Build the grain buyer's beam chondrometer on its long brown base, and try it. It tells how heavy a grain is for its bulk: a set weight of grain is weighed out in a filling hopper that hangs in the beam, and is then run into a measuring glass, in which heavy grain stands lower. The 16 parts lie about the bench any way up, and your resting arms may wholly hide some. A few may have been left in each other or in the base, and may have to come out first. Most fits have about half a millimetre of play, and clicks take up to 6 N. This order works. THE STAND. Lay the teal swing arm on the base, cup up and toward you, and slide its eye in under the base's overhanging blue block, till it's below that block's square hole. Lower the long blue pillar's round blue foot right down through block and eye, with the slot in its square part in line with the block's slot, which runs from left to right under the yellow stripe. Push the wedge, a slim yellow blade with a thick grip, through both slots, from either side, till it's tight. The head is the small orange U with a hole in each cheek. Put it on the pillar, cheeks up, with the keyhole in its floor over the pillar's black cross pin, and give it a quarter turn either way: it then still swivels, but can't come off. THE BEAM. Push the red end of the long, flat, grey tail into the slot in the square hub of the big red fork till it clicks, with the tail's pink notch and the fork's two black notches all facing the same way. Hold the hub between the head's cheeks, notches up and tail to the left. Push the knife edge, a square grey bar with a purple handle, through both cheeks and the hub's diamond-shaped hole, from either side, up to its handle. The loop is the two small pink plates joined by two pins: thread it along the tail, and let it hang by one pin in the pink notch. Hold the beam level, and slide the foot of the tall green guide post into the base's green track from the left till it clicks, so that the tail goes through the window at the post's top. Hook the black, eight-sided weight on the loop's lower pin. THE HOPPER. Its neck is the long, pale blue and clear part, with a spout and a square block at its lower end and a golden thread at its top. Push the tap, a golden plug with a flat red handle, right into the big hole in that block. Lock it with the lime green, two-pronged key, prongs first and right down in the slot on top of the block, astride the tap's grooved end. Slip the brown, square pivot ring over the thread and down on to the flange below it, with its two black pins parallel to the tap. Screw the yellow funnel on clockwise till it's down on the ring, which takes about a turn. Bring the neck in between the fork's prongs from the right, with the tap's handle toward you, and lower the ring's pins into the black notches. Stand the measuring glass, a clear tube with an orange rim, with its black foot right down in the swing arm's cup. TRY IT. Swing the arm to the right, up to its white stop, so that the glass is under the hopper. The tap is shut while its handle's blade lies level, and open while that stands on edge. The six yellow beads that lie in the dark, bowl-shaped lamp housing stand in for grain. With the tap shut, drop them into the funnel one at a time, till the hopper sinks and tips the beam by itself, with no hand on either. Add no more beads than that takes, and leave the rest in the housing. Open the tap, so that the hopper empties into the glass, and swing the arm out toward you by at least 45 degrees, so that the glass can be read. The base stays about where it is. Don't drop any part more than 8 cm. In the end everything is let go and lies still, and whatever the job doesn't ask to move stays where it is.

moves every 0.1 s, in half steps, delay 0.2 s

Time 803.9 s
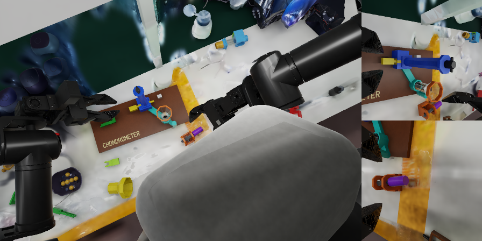C578 R509702284457586474551500414070e598586313 L444690303565571525536499407027e419642203

hold
hold
hold
R488522495501494502490
R480538492501490502490
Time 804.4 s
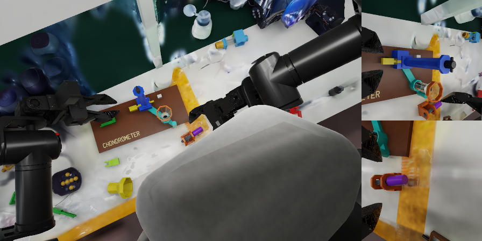C578 R509703284457586474551500414070e597587313 L444690303565571525536499407027e419642203

R488534489500492500492
R491528490
R489526491
R489522493500498500500
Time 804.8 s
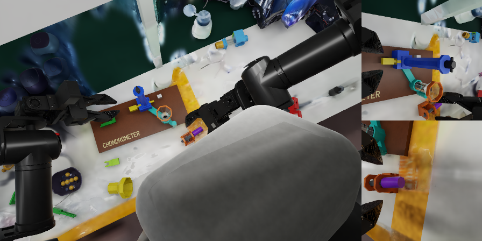C578 R506708283457586473555501416061e593590314 L444690303565571525536499407027e419642203

R491514497
R492512496
R492510496
R492510496
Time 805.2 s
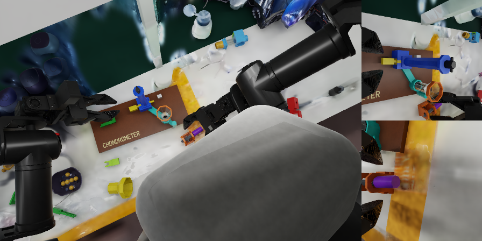C578 R505712282458586472556501417060e590593315 L444690303565571525536499407027e419642203

R493508498
R492508496
R492508496
R493508498
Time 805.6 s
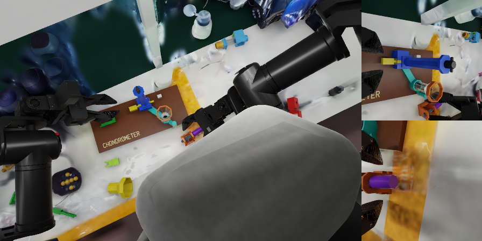C578 R504715281458586472556501417060e588595315 L444690303565571525536499407027e419642203

R496504499
hold
hold
hold
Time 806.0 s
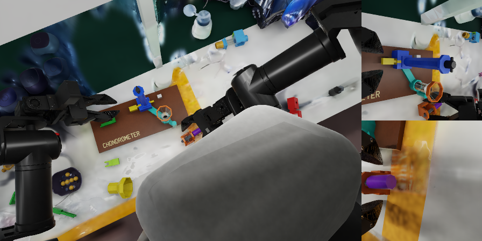C578 R503716280458586472556501417060e587596315 L444690303565571525536499407027e419642203

hold
R498498501500500500460
R500500500500500500460
R500500500500500500460
R500500500500500500461
R500500500500500500461
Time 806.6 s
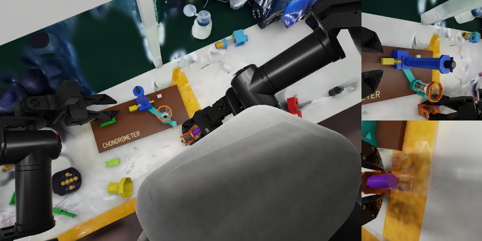C578 R503716280457586472556501417040e586596315 L444690303566571525536499407027e419642203

R500500500500500500461
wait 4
R500474500
R500446500
R496430506
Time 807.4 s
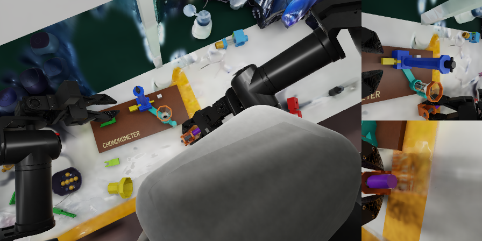C578 R503715280458586472556501417040e587595315 L444690303566571525536499407027e419642203

R494428508
R483418524501502497490
R471408541501504496490
R456400554504506499490
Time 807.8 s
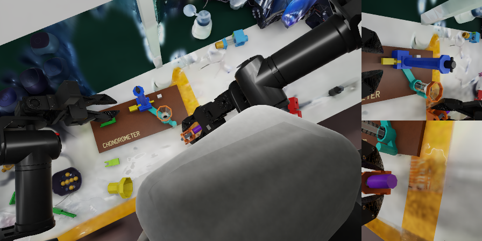C578 R503702281458586472555499417040e589586315 L444690303566571525536499407027e419642203

R456404554504506499490
R452408553504506499490
R447410559504508499490
R439414559503508501490
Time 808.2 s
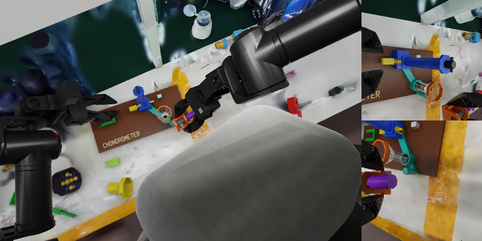C578 R496684290460588474551498414040e587574316 L444690303566571525536499407027e419642203

R435418559503510503490
R430428556503512503490
R422434552503512503490
R427458540501510504490
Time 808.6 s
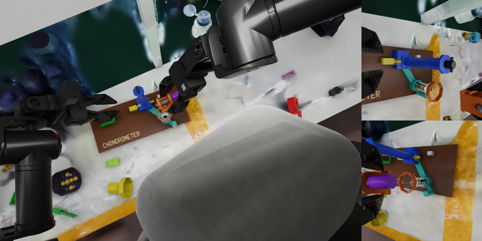C578 R484667301458588478545499411040e581565315 L444690303566571525536499407027e419642203

R440478528499508504490
R457492516499506503490
R464494513501506502490
R470496512
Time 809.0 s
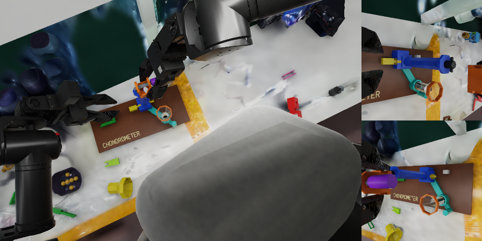C578 R471660308455587481539500408040e573562316 L444690303566571525536499407027e419642203

R483506505499502503490
R492514502
R499516503
R499514504
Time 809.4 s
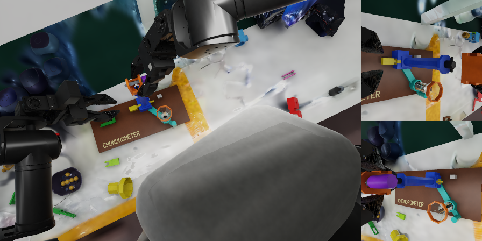C578 R465660310453586482537501407040e568563316 L444690303566571525536499407027e419642203

R496512501
R496512501
R496512501
R499512503
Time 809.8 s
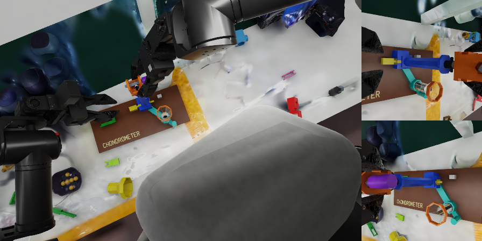C578 R465662310453586482536500407040e568565316 L444690303566571525536499407027e419642203

R501506502
hold
hold
hold
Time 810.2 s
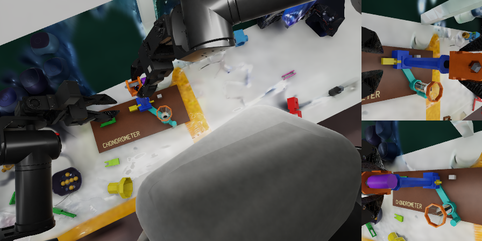C578 R464664311453586482536500407040e567566316 L444690303566571525536499407027e419642203

R501506502502504499490
R501510502
R503510495502502499490
R503506495
R503504495
hold
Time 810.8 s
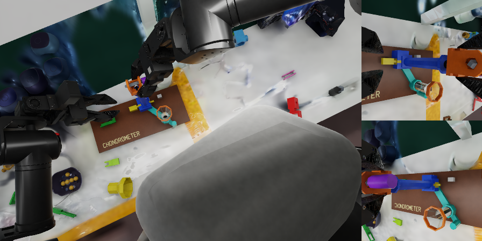C578 R464665311452586485534503406040e567567316 L444690303566571525536499407027e419642203

hold
hold
R503500497
R505500496
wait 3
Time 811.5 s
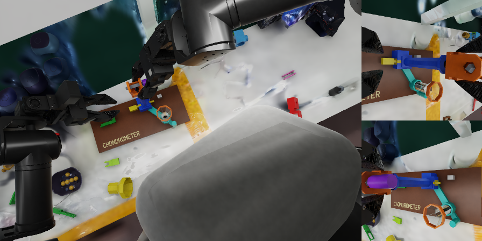C578 R464666310452587485534502406040e567567316 L444690303566571525536499407027e419642203

hold
R501500502
hold
hold
hold
hold
hold
R499500503
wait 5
R498504501
R498510501
R499510498
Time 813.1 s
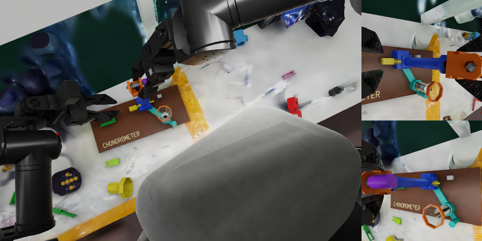C578 R465666311452587485534502406040e567567316 L444690303566571525536499407027e419642203

R500508500
hold
hold
hold
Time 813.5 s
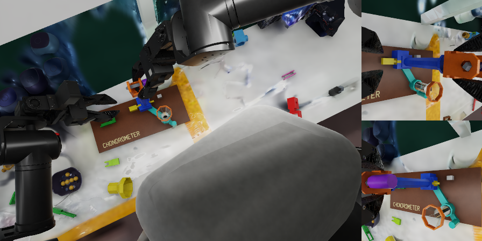C578 R464667311452587485534502406040e567568317 L444690303566571525536499407027e419642203

R500506500
R502512499
R503512501
R503512501498500501490
R502512499
R502508499
hold
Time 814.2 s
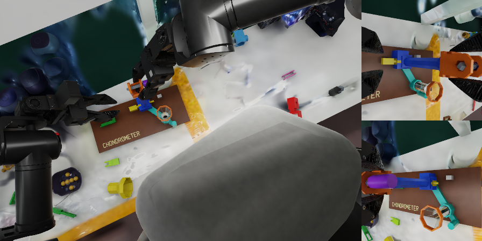C578 R464669311452586484534502406040e567569317 L444690303566571525536499407027e419642203

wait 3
R500502500499516498490
R500502500499530498490
R500502500500534500490
R502502499498536501490
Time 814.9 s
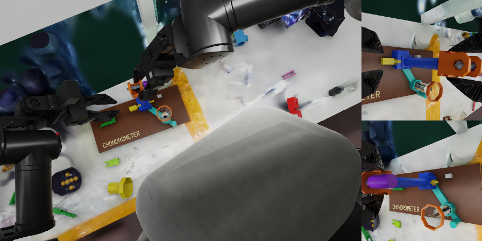C578 R464669311451586486529501404040e567569317 L444690303566571525536499407027e419642203

R502502499497536499490
R502502499499534498490
R502502499500534500490
R501502497500536500490
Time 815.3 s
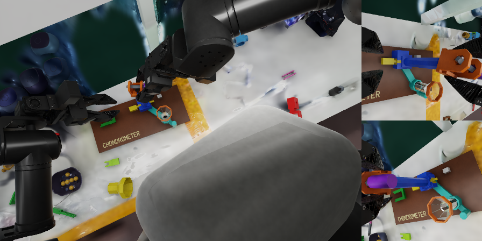C578 R464669311450586501500500400040e568572317 L444690303566571525536499407027e419642203

R501502497500536500490
R499502498500534500490
R499502498499534498490
R499502498499534498490
